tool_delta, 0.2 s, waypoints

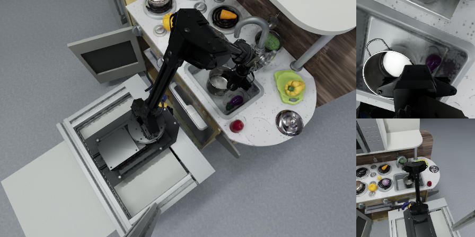R 187 604 291, -5 100 -2, 84 3 -55, 4. Camera 675, 0 96 28, 100 0 0

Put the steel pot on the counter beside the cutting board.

R504504490497504502496
